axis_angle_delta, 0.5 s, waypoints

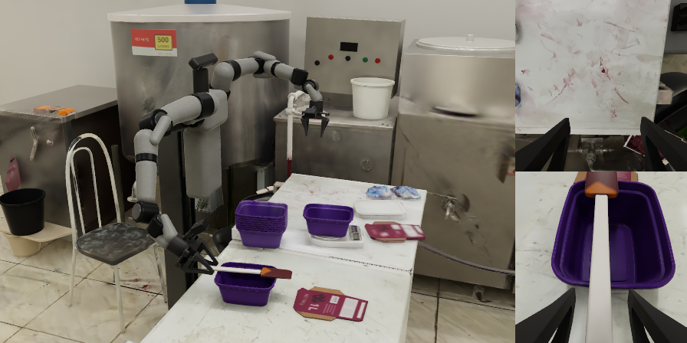R 347 -619 81, 84 15 -53, 18 -98 1, 44. L 430 202 258, 0 -17 -99, -100 -1 0, 59. Base. Camera 899 -1769 830, -32 88 -34, 94 34 0

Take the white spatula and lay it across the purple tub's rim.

right position: -0.3 -0.1 4.8; rotation: 0.32 -0.90 -0.30 0.8; gripper: 4.5
left position: 0.0 0.0 0.0; rotation: -0.08 -0.74 -0.67 0.2; gripper: 6.0
base: 0.0 0.0 0.0
